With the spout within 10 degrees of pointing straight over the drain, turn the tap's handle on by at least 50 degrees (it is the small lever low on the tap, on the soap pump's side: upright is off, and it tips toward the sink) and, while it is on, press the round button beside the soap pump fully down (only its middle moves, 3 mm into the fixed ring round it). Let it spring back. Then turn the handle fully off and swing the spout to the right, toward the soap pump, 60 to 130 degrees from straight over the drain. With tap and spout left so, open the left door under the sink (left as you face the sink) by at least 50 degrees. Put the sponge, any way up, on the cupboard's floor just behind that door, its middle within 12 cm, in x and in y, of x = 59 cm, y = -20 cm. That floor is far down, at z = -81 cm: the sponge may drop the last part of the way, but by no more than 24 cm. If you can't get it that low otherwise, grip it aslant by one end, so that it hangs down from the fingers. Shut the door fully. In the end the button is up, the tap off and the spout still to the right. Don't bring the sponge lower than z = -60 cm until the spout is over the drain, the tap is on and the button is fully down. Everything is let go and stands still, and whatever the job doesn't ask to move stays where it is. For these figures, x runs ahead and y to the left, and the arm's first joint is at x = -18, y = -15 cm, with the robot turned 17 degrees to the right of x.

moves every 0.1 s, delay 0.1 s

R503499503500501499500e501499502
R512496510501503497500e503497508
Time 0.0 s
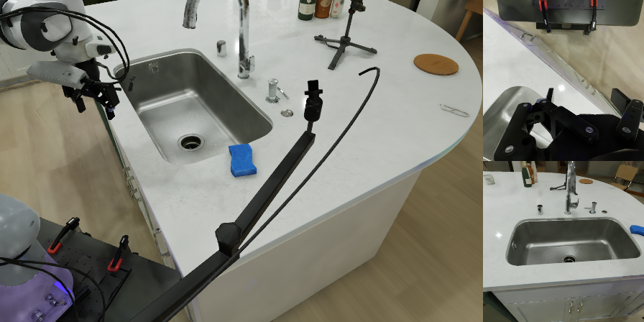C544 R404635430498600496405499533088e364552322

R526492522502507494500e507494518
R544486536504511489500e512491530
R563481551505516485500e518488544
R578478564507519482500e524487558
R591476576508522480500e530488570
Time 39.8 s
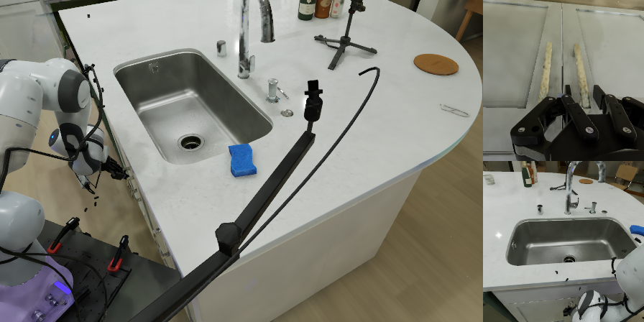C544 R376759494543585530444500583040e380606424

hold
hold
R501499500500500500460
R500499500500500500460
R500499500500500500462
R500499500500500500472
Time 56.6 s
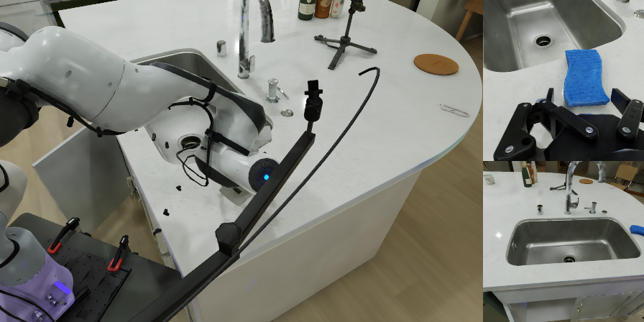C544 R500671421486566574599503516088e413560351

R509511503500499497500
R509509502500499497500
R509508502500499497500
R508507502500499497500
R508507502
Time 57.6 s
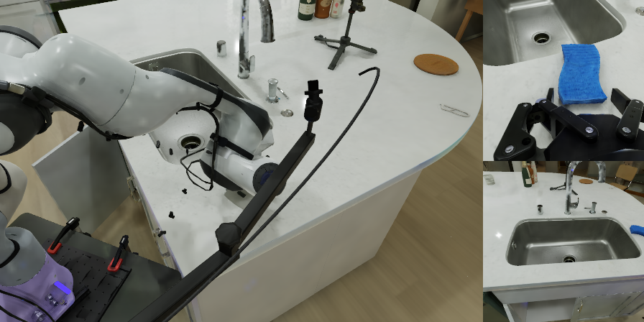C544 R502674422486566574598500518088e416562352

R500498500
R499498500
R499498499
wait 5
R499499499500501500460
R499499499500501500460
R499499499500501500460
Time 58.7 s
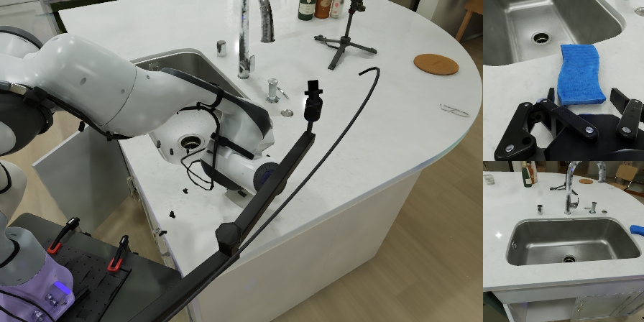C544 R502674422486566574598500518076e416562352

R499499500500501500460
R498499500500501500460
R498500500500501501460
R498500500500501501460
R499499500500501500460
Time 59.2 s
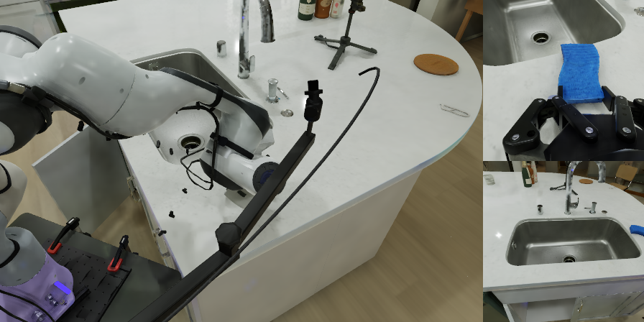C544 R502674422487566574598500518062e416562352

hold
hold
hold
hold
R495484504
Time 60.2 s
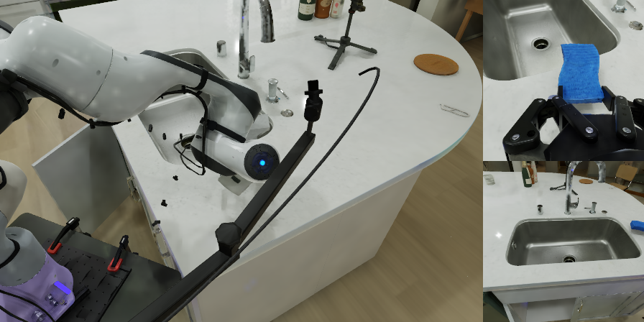C544 R499662425489566574599499516062e408557352

R470466514
R479481507
R488493502
R494500500501499503490
R496501501502498503490
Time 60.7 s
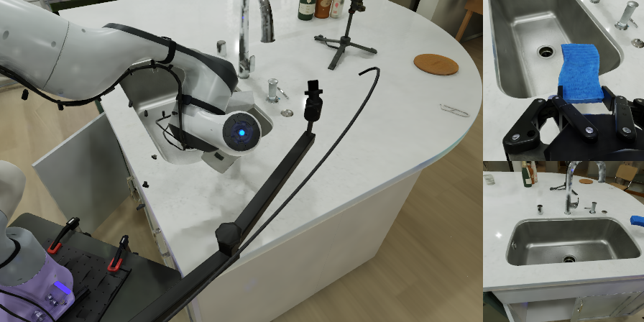C544 R491652429489567573599498516062e397552353

R498500501502498503490
hold
R502500501
R503500501
R504500502
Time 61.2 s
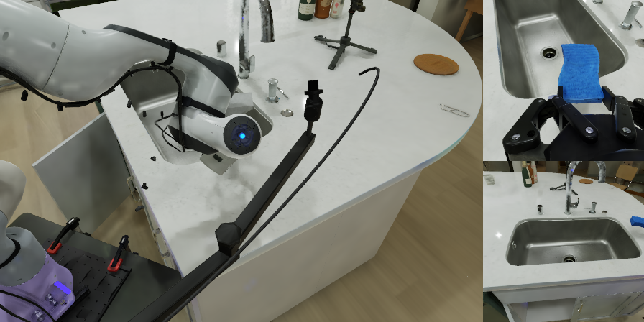C544 R489652429487566574599501517062e397552353

R504499502
R503499502
R502499501
hold
hold
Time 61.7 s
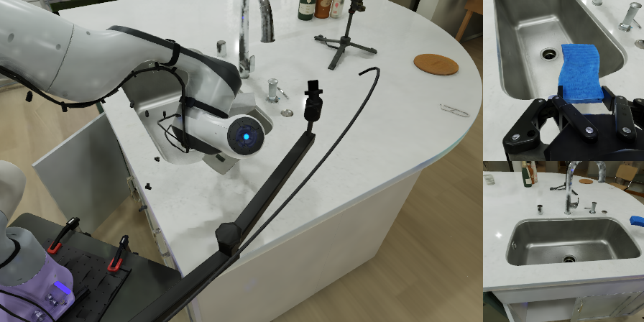C544 R491652430486565575598501517061e398553353

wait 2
R493501504498497498490e496499501
R475501519496489495490e490497505
R447502539492476489490e481495510
R415503557487462482490e468492514
R386502567484449475490e455490514
R410499546487461479490e459491508
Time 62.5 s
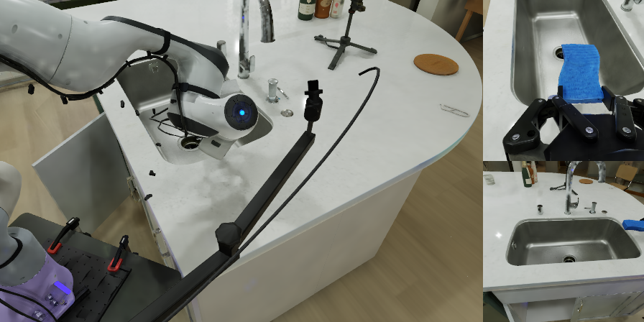C544 R472653445472573563588493547061e394552356

R398500539488455474490e451490503
R387501529488446468490e444491497
R368502527488433461490e438491491
R399501517492449469490e449493489
R398497511494446467490e447495480
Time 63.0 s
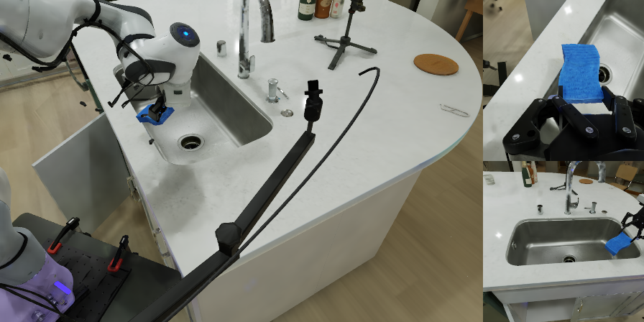C544 R427653463467590527533484593061e380550358

R403495501496441465490e449496472
R399494497497435461490e451498466
R398490496500435462490e453500460
R411488493502441465490e459501457
R435488490503452471490e468502459
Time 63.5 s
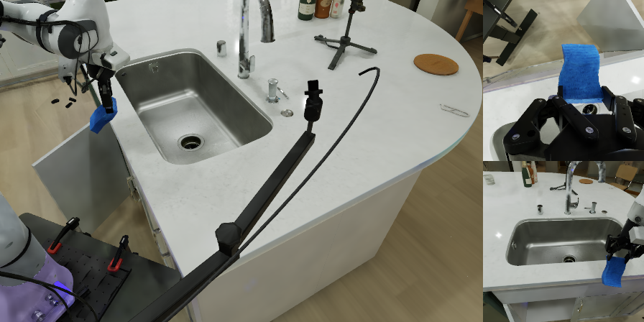C544 R388650466493600506455491589061e366549352

R463491490504466479490e478502468
R487495492503479487490e487502478
R501499495503488492490
R507501498502493495490
R506502499502495496490
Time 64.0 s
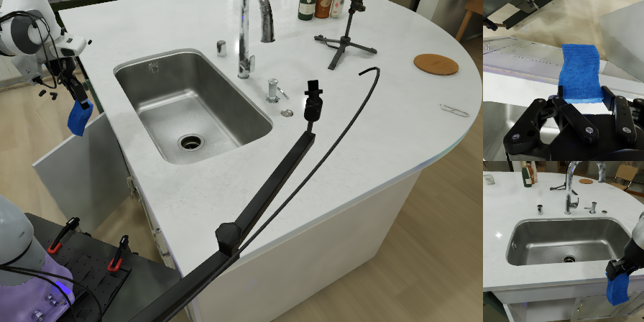C544 R378647464507599508433499574061e360549344

R505501499502495496490
R505501500503495496490
R504501499502497497490
R502500498502498498490
R501499498
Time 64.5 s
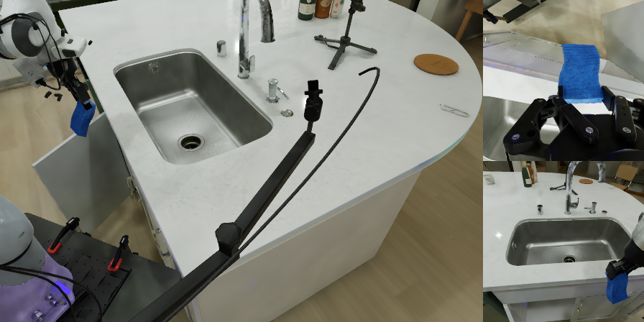C544 R379648464509599509430500571061e360549344

R500498499
R499498499
hold
hold
R498501501
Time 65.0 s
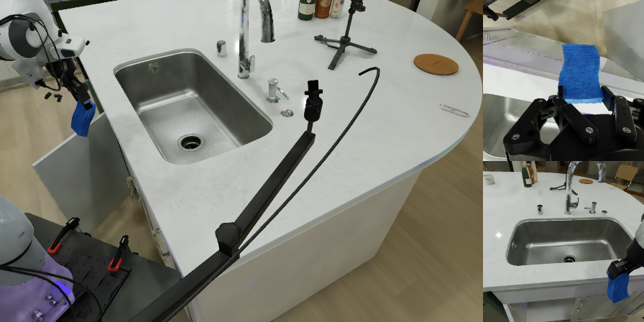C544 R379647463510599511429500571061e359549343

R499501501
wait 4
R496515505501501499490
R493529510503502498490
R491542514504503497490
R492536512503503497490
R492538513503504497490
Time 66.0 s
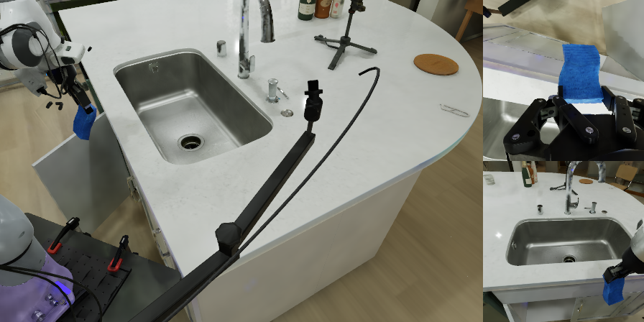C544 R377656466512598514430499571061e360549346

R494538515504504496490
R494542518505505496490
R495534514504504497490
R494536514504504498490
R494538516504504497490
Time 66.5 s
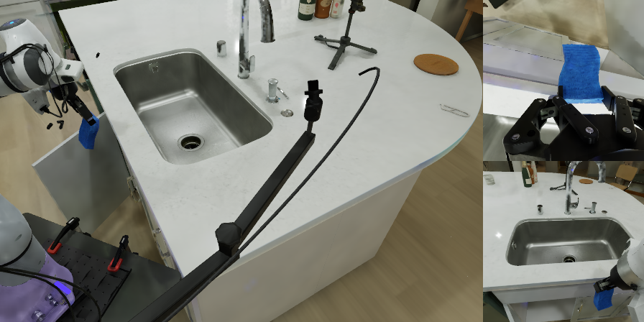C544 R374668470517597518431499573061e364549355

R492543518505504497490
R492535515504504499490
R490537516504504500490
R490538519505505500490
R489541523506505499490
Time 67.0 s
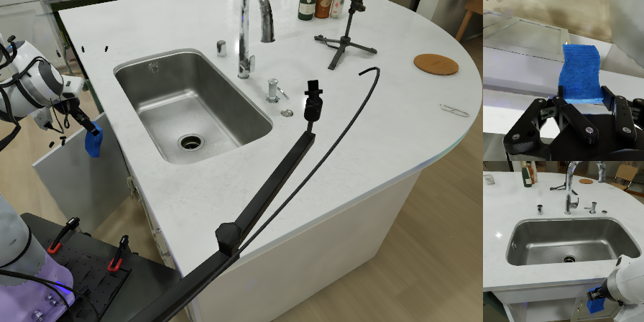C544 R373682473524594522433500575061e373552368

R489533520505504500490
R489536522504504501490
R489538523505504500490
R489542525506505498490
R491534520504505498490
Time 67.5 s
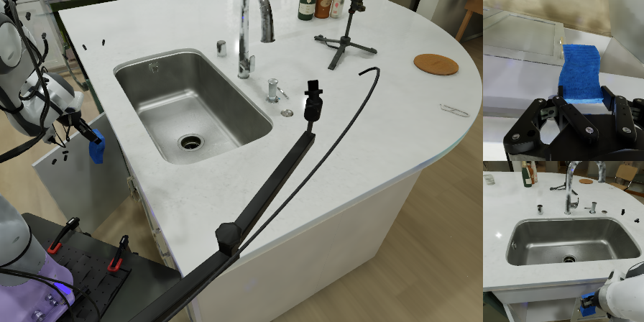C544 R369696478527592528435496576061e383557382

R492536521504505497490
R492538523505505497490
R492542525506505496490
R493534521505504497490
R493537522505504497490
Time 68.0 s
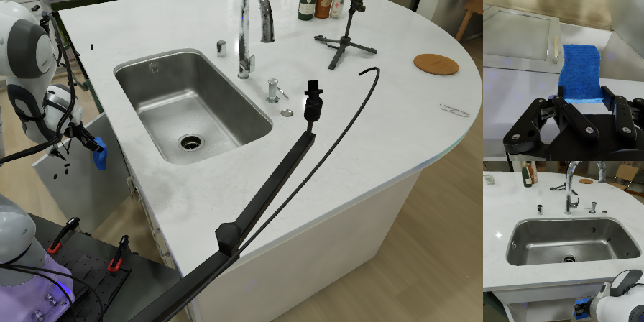C544 R366708481531590531437495578061e386565394

R493538524505505496490
R492543526506505496490
R492535522505504497490
R492538522506504497490
R493539523506504497490
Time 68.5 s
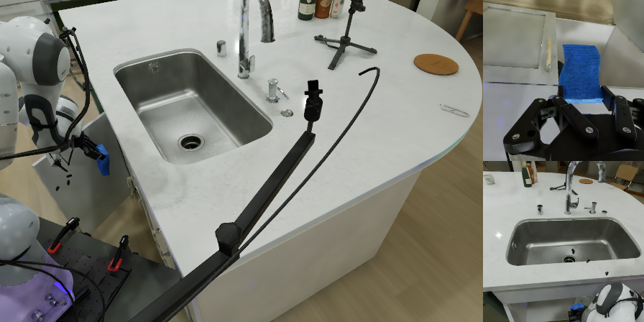C544 R363722486536587534440494579061e385577407

R493543525507505496490
R494535521506504497490
R495538522506504497490
R497540524506505497490
R499544526507506497490
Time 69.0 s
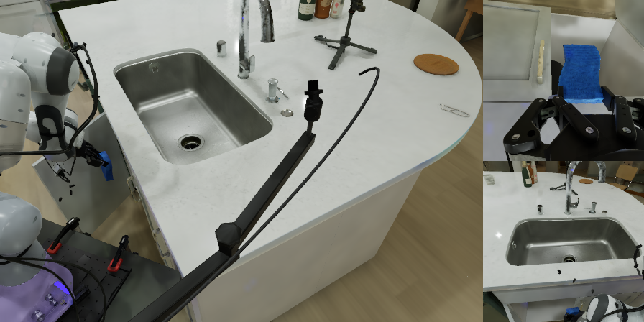C544 R362736491541583537442492581061e383588415

R498535523506505497490
R500538523506505497490
R502540524507505497490
R505544527508506497490e496551519
R504536522506505498490e500543515
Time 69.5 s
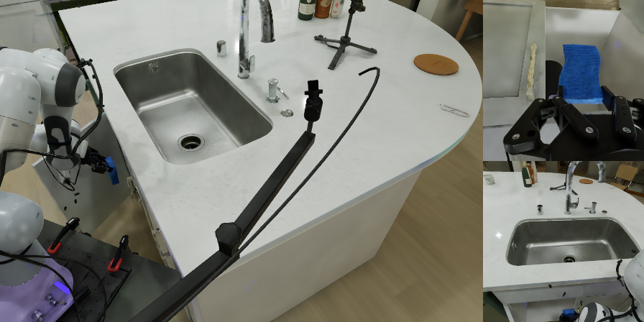C544 R363749496546579540445490583061e380601422

R506538522506506499490
R508540524506506499490
R511542527507507499490
R509534523506506499490
R511536523506506498490e502548507
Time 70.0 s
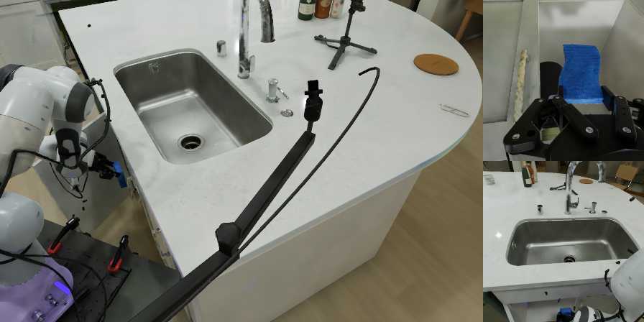C544 R366762502550577541450487586061e380616426

R513537524507507498490e503552505
R516541526507508498490
R512535521506507500490
R514537521506507500490
R516538522506507500490
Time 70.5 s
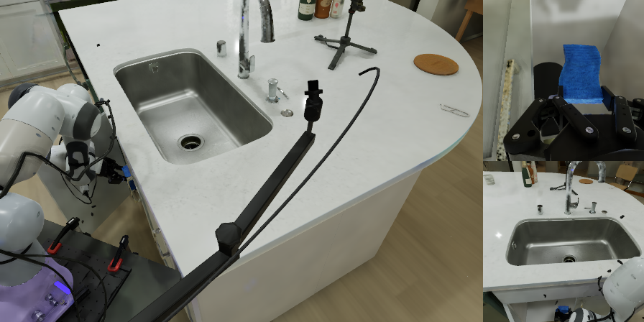C544 R371774507554573542454484587061e380631427

R519541525507508500490e500560494
R516534521506507500490e501551494
R520535521505507500490
R522534521504506500490
R524532523504506500490
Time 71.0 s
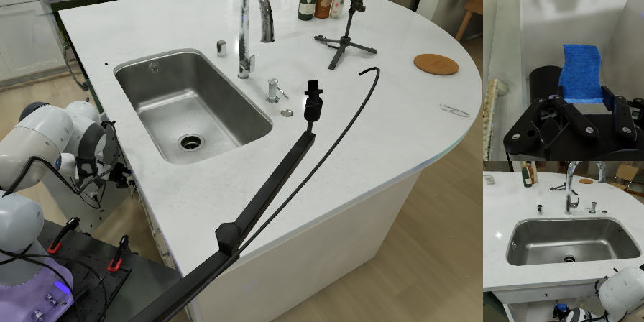C544 R377785513558570542459480589061e379645426

R520527519503504500490
R518523517502503501490
R515520516
R515516516
R514514515
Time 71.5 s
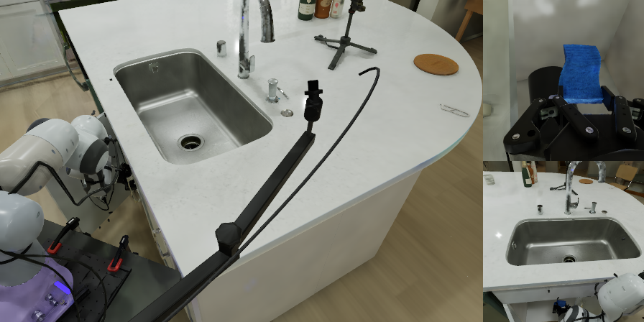C544 R384792517560568542462478590060e379656423

R512513512
R511512510
R509511509
R509511509e487517494
R509510508
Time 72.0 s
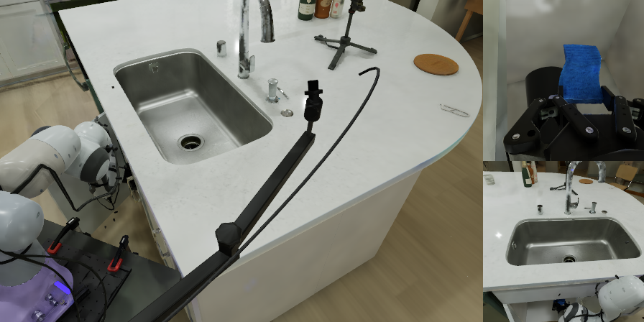C544 R387795519560568542462478590060e378661422

R506506509
R500502510
R497502508
R498503505
R500504503
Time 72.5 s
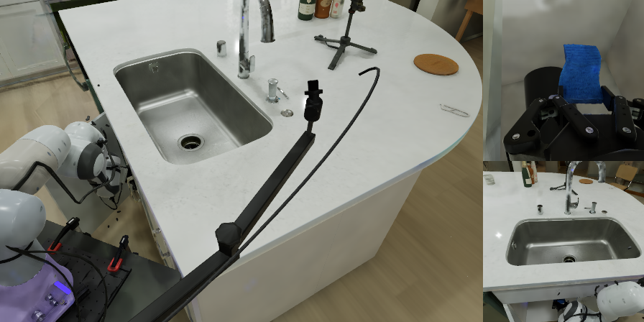C544 R389796521560568542462478590060e373662421

R501504502
R501504500
R500506496
R499509492
R499512489
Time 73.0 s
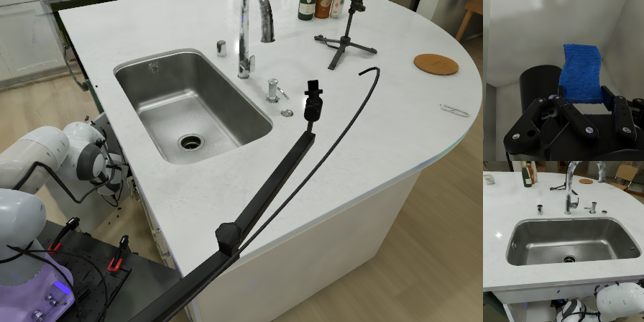C544 R390794524559568543463476590060e373663421

R499512488
R499511489
R499510490
R500508491
R501507492
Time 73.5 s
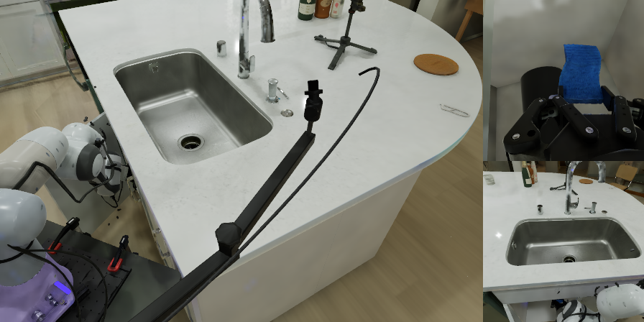C544 R389795523559568543462476590060e372664421

R501506493
R500504495
R500503497
R500501498
hold
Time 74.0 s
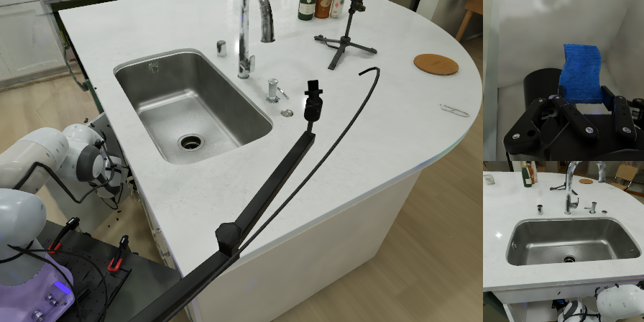C544 R390797521559569542463477590060e372665420

hold
R499498501
R499496503
R500495504
R500495504
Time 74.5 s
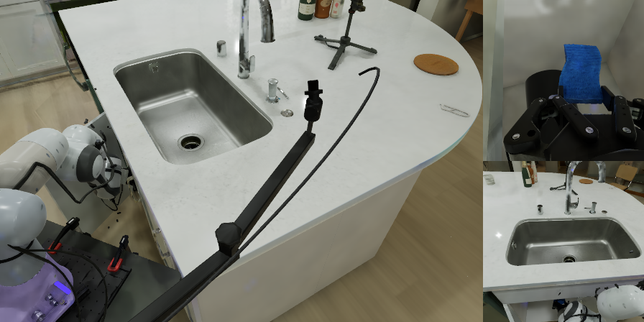C544 R389798520559569541462478590060e372665420

R501494505
R501494506
R501493507
R501493507
R500493507502500500528
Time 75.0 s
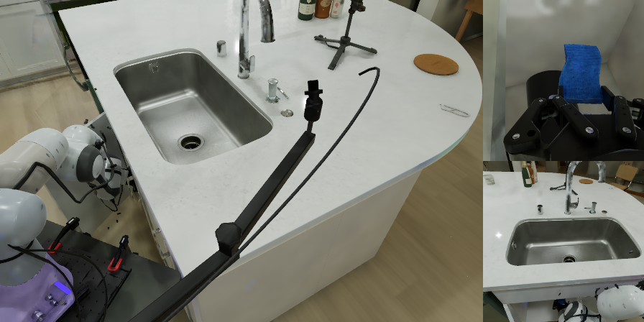C544 R389798519559569541462479590060e372665420

R501493507502500500528
R500493507501500500528
R500493507501500500521
R500493507501500500512
R500493507
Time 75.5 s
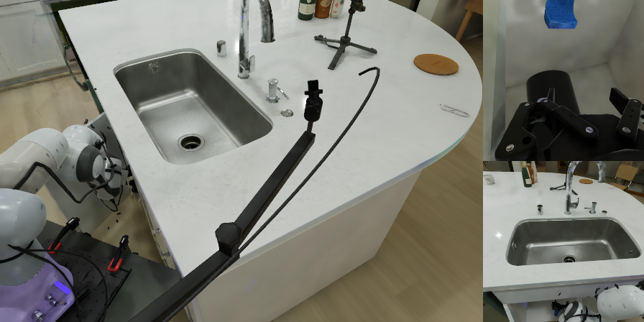C544 R389798520559569541463478590087e372665420

R500494506
R499495504
R499497502
hold
hold
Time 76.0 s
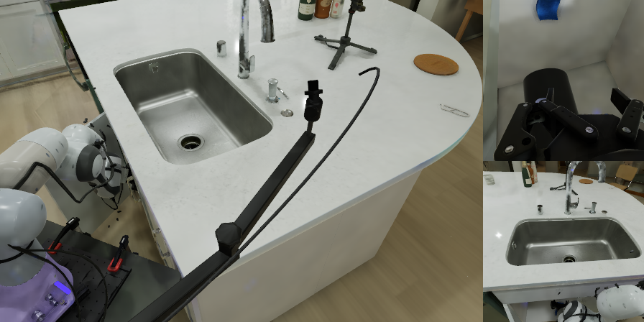C544 R389797522559569542463477590088e372663421

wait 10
R484484492
R468468484
R454452477499499500500
R448439472499498499500
R451432465496496499500
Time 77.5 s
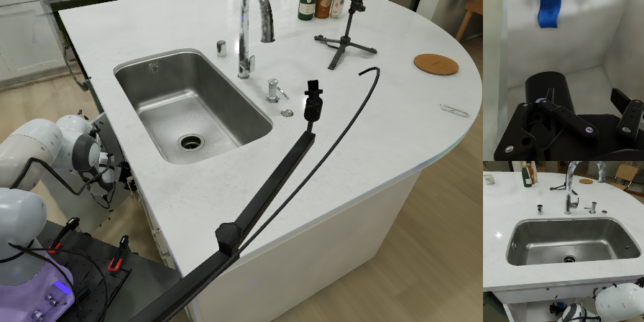C544 R377790518557571542462478590088e369651424

R456429459493494500500
R463429454489492502500
R468429452487490503500
R466430454485489504500
R462433457484488505500e515420488
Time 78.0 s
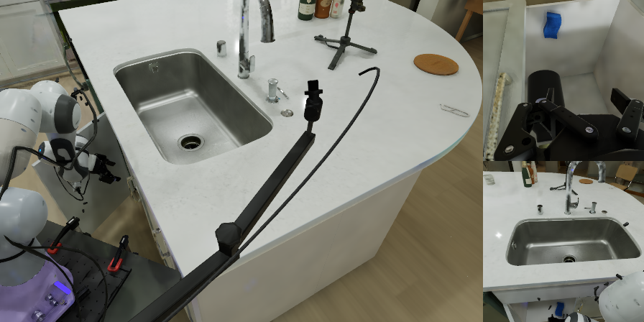C544 R358767506549578539452487587088e366622427

R456436464485489505460
R451440471487490505460
R446446481490492505460
R442451489492494504460
R447460495494496502460
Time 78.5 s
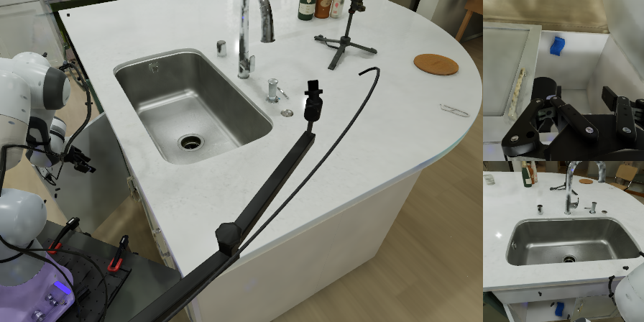C544 R337746497538587531443495582056e367603423

R455468500495497501460
R461473503496498500460
R474481506498499499464
R473482509499499499474
R470481511499499499484
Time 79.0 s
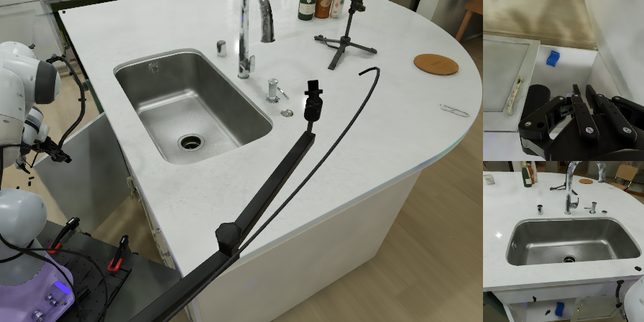C544 R320736495533590527440498580007e364598421

R464479513498499500493
R470482513
R467486517
R465491520499501498500
R459495523
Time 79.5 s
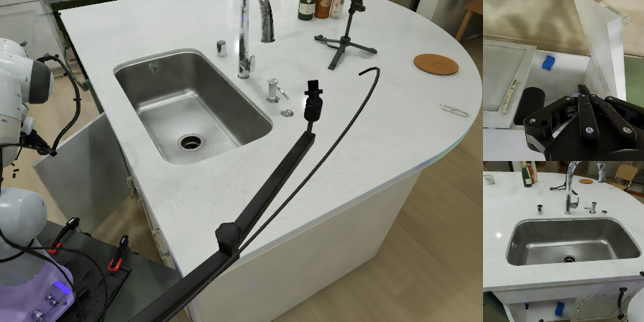C544 R309730496531591526438498579000e360597420

R465500521499501499500
R464507524
R464511527
R461513531
R468513528
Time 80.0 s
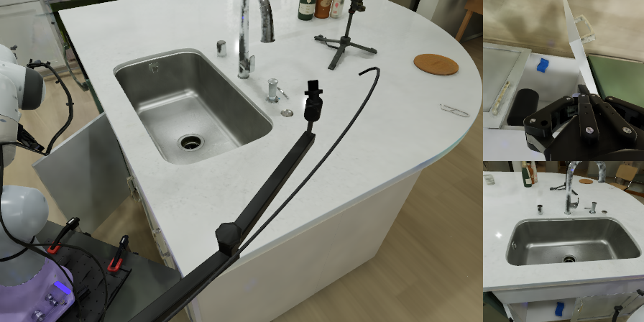C544 R294728502530592526437499578000e352604421

R471524526499503499500
R475535524498503500500
R477542524498503500500
R492548516498503500500e477554500
R507550508499503500500
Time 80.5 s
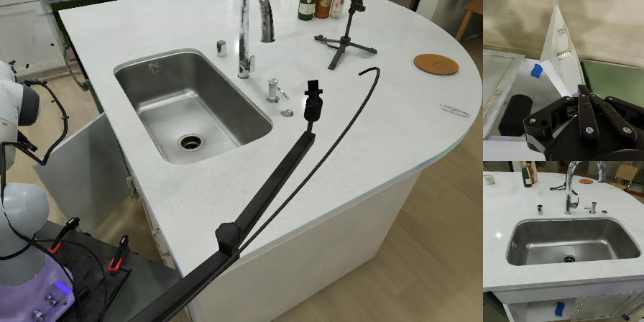C544 R283736506529593524437499578000e345616422

R516544505
R527529500
R535515496
R541505490503502499500
R549499488504502498500
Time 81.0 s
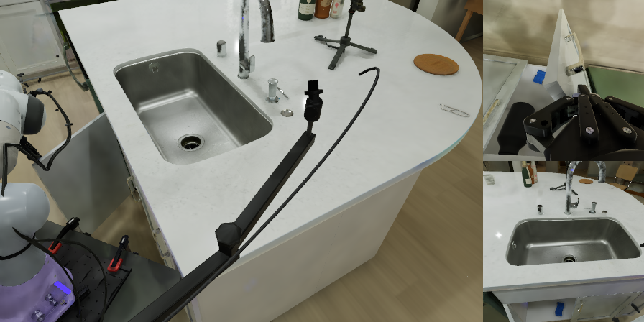C544 R290748503528594521438501578000e346621423

R556496485505502496500
R557494485505502496500
R558493486505501496500
R558493487505501496500
R557493489506501496500e516465494
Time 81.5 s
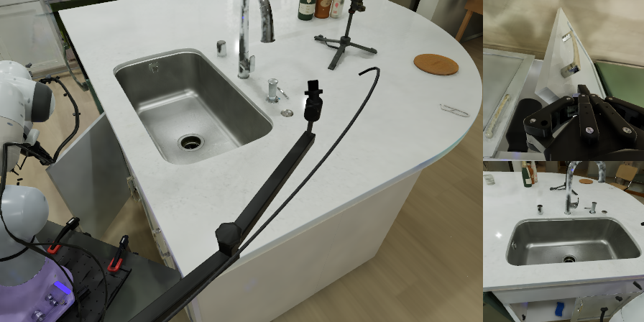C544 R305749498530593522438502578000e354613424

R557493491506501496500e514468493
R556493493506501496500
R554492495506501496500
R554493498505501497500
R555493501505501497500
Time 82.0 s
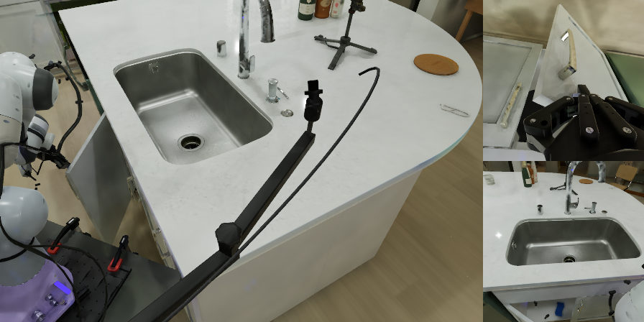C544 R326748493534591525438502579000e361604423

R554494503505501497500
R554494505505501497500
R553494507506501498500
R551494509506501498500
R551495512506500498500
